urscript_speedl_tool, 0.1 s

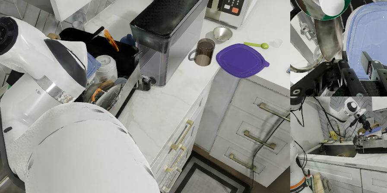R -189 562 504, 14 86 50, -75 -24 62, 29. Camera 765, 0 79 61, 100 0 0

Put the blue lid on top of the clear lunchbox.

speedl(in_tool([-0.075, -0.126, -0.129, 0.00, 0.00, 0.00]), a=5)
rq_move(168)
